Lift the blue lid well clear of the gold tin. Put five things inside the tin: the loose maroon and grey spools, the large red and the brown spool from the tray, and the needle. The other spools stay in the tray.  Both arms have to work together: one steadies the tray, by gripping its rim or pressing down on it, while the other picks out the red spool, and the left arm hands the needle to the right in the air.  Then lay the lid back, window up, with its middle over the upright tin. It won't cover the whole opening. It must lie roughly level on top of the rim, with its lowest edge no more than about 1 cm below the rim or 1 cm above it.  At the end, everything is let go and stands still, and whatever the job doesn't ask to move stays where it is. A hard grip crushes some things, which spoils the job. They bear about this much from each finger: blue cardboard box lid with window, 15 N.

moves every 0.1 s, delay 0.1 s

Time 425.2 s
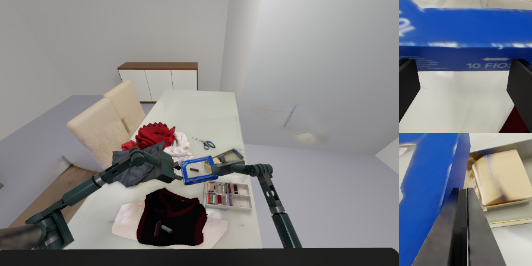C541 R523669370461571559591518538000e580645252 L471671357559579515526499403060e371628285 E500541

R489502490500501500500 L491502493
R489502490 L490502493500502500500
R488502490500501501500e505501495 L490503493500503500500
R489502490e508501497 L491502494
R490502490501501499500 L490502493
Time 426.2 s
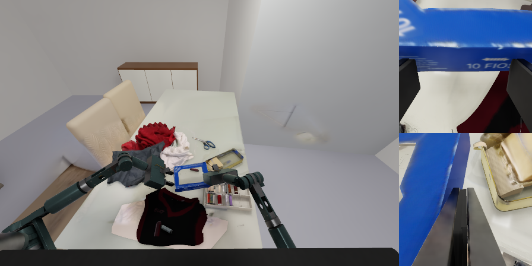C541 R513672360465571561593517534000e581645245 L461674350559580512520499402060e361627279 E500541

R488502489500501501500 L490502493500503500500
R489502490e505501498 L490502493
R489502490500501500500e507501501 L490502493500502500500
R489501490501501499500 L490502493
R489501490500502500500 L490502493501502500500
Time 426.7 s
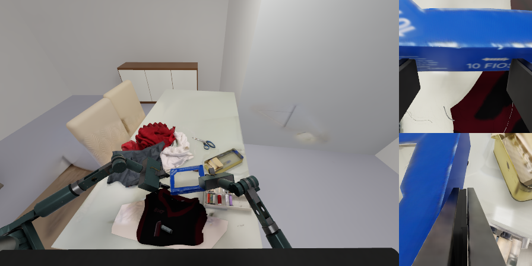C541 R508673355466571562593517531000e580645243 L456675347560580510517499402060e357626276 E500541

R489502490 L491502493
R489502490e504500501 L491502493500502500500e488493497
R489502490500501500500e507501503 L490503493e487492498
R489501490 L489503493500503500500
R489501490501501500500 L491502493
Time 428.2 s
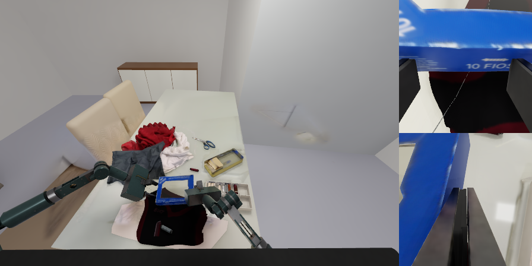C541 R494677340472571565596518523000e578645239 L441679337560580504509499400060e343620267 E500541

R497507499 L499508499
R497507498e508501508 L499508498
R498507498e510502510 L499508498
R499506500 L500507498
R498505499 L500506498
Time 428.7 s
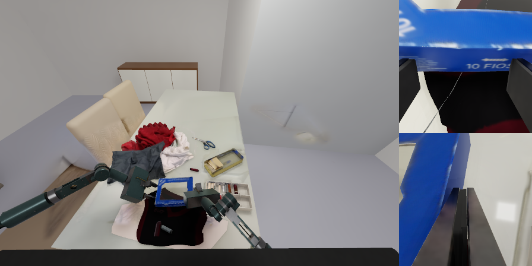C541 R493681340472571565596518523000e580645241 L440683336560580504508499400060e342619267 E500541

R498503499 L500504499
R499503500 L500504499
R499504500e507501509 L501504499
R499504500e508501510 L501504499
R499503501 L501504500e498497502
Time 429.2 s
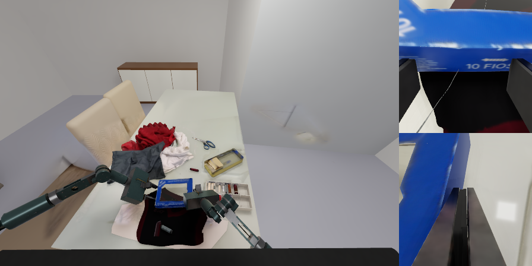C541 R493684339472571565596518522000e581645242 L439685336560580504508499400060e343619266 E500541

R499503500 L501503500e497496502
R499502500 L500503499
R499502500 L501503499
R499502500 L501502499
R499502500e506500507 L501502500
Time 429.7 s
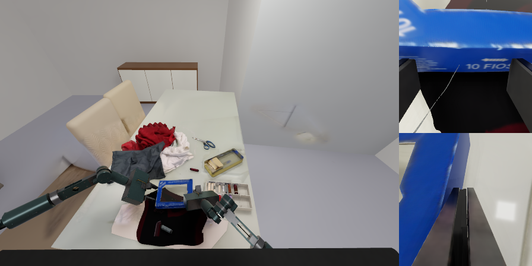C541 R493686339472571564596518523000e582645244 L439687336560580504508499400060e342619267 E500541

R499502500e506500508 L501502500
R500501500 L501502499
R499501500 L501502499
R499502500 L501502500
L501502500
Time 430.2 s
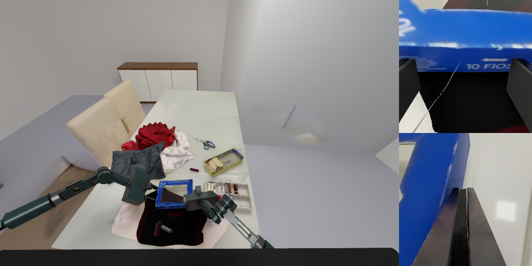C541 R493687339472571565596518523000e584645246 L439688336560580504508499400060e343619267 E500541

R499501500 L501502499
R499502500e504500506 L501502499
R499502500e505500507 L501502499e497496502
L501501500e497496502
hold
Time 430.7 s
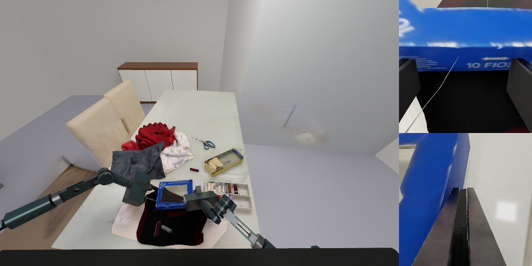C541 R492688340472571565596518522000e585645247 L439689336560580504508498400060e342619267 E500541

hold
hold
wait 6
R503500500 L498500499
R506500500 L496500499
R506500500 L496500499
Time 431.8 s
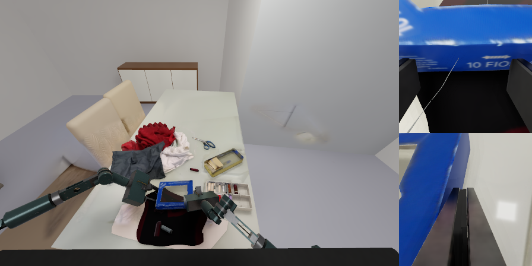C541 R493688339471571564596518523000e585645247 L440689336561579504507499400060e342618267 E500541

R504499501 L497500500
R504498501 L497499500
R504498501 L496498499
R505498501 L496498499
R503498500 L497499500
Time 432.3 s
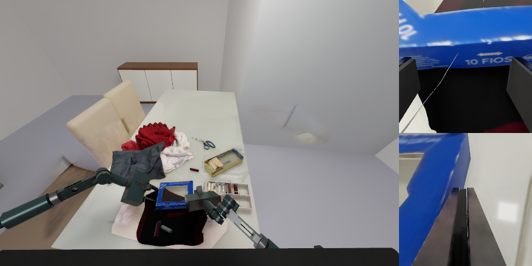C541 R494687339470570565595519524000e587646247 L439688335561579504507499400060e341618267 E500541

R503494500 L497494500
R505489501 L496489500
R505487501 L496488500
R503492501 L497494500
R501498501 L499498500e496495502
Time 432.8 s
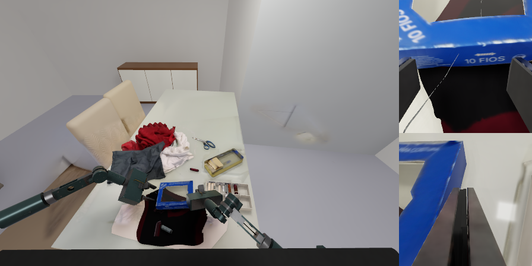C541 R496683339470570564595519524000e589646247 L437684335562579504507500400060e339616267 E500541

Le497495502
hold
hold
hold
R501496501500500500528 L499494500500500500460
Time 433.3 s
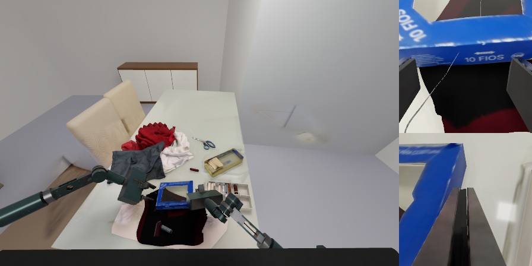C541 R496683339470570564595519524000e589646247 L437684335561579504507499400060e338614267 E500541

R502492500500500500528 L499488500500500500460
R502490500500500500513 L499486500500500500461
R501493501 L499490500500500500475
R502494501 L500490500
R502492500 L500487500
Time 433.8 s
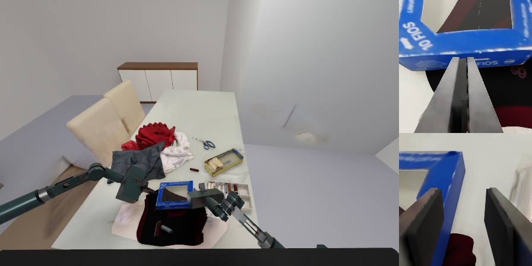C541 R497679339470571564595519524028e589646248 L437679335562579504507499400000e337613268 E500541

R502491500 L499485501
R501493500 L499490500
R501493501 L499490500e494489503
R502492501 L499487500e493487504
R502490500 L498486501
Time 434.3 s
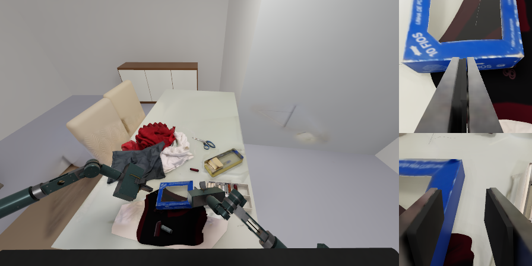C541 R498675339470571564595519524028e589646249 L436672335561579504507499400000e335609269 E500541

R501493500 L499490500
R501497500 L500495500
hold
hold
hold
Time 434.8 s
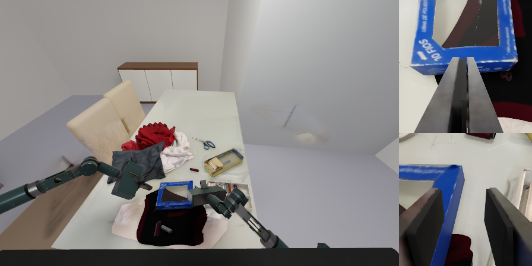C541 R498673339470570564595519524028e589646249 L436669335562579504507499400000e334607270 E500541

hold
R504502502499501499500e499500501
R514506506495503498500e495499502
R526510509489506496500e490499504
R535513509484508495500e485498507
R538513505480509496500e482497508
R539512498477508498500e481496509
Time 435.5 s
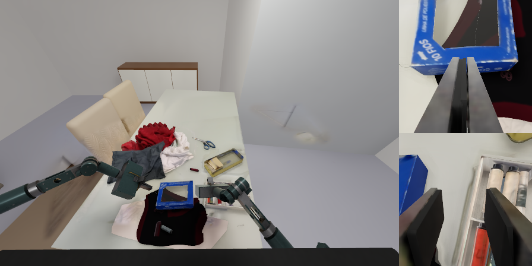C541 R511678342481583552598515511028e585645251 L436669335562579504507499400000e334607270 E500541

R535508490476506500500e481496509
R529504484476504502500e481495509
R521499481478503504500e482495509
R515496482481502506500e485496508
R510494485486500506500e489496506
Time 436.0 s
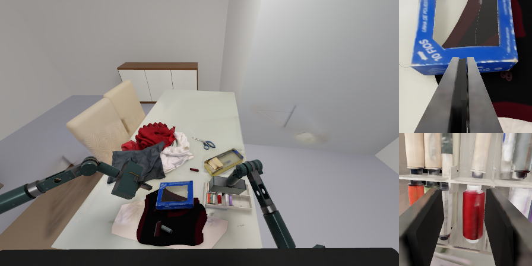C541 R527681334481598509598519496028e576643255 L436669335562579504507499400000e334607270 E500541

R505496491492500503500e494498504
R501498497497500501500e497499502
hold
hold
hold
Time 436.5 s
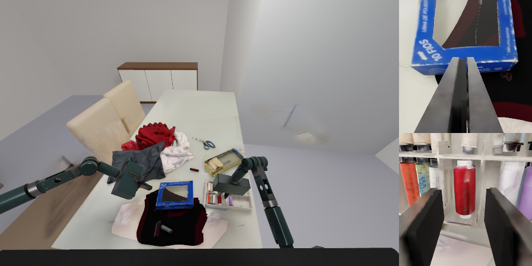C541 R529680331478598502597522494028e573642257 L436669335562579504507499400000e335608270 E500541

hold
L504502502500500499500e503503501
L517507506500500497500e512512505
L536512511499500495500e525523512
L554515513499501493500e538530519
L570514513499502492500e549532523
L582512510499504492500e558531526
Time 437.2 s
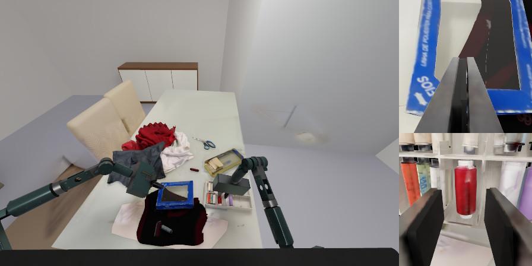C541 R529680331478598502597522494028e573642257 L457676340568573502506497400000e350618277 E500541

L591507507500505492500e565526527
L592501502501506492500e566520525
L588496497501507494500e564513522
L577493494501506495500e557506519
L560491494501505496500e543502513
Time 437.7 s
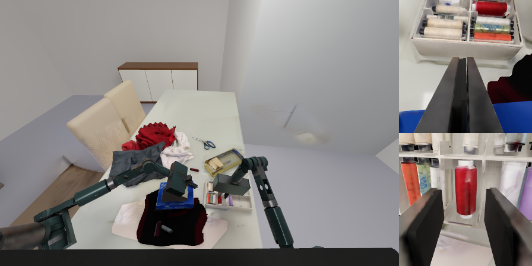C541 R529680331478598502597522494028e573642257 L498677342576565496496498400000e377628288 E500541

L535495495501503498500e526500508
L513497498e510500503
L502500500
hold
hold
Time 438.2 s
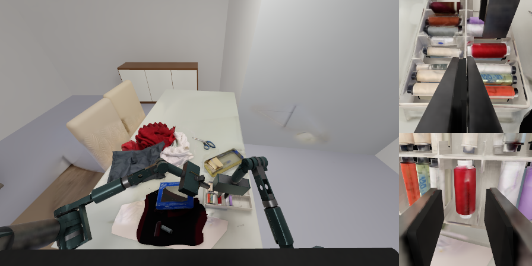C541 R529680331478598502597522494028e573642257 L511675340578563494493499400000e388628292 E500541

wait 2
R499504499 L502505499
R499508498500499500500 L503509499
R499508498e514503503 L503509500
R498506498e517503505 L503509500e514512487
R501507499500499499500 L503509499e516513485
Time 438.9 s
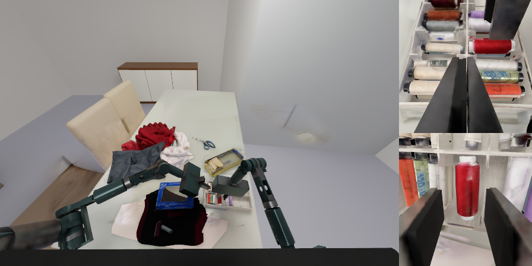C541 R528682331478597502597522495028e576643257 L512678341578563494493500400000e389629291 E500541

R499506499 L504508498
R499505499 L503507499
R499503499500499500500e511501504 L502504500
R499503499e513501505 L501504500e507505494
R501505501 L500505500e508506492
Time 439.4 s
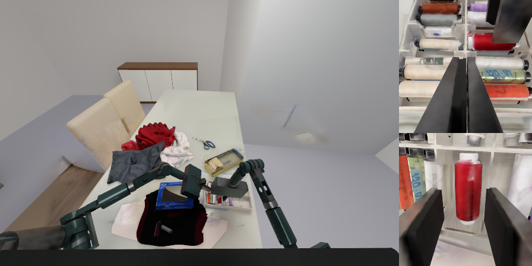C541 R527684330478597501597522497028e579643258 L513682341578563494493499400000e394632287 E500541

R500505500 L501505499
R500504499 L500504500
R500503500 L500504500
R499503500e508500503 L500504500
R499503500e509500503 L500504500
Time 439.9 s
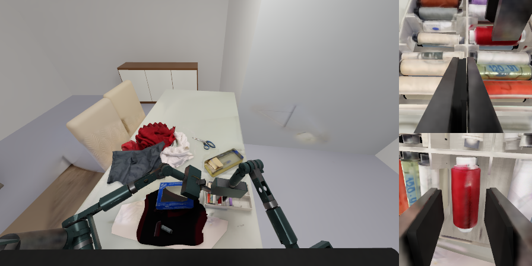C541 R527686330478598502597522497028e581643258 L513685341578563494493499400000e396634285 E500541

R501503500 L500503500
R500502500 L499502500
R500502500 L498502499e503503495
R500502500 L498502500e503503495
R499502500 L499502500
